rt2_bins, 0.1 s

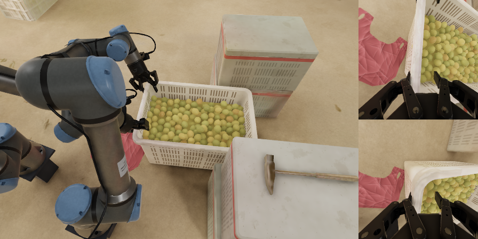R 558 -66 285, -3 -47 -88, 52 -76 39, 57. L 361 -172 288, 46 -13 -88, 52 -76 39, 57. Camera 42 -585 1073, 48 32 -82, 56 -83 0

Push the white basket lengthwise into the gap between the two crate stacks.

0 128 128 129 128 128 128 91 129 127 128 128 128 128 91
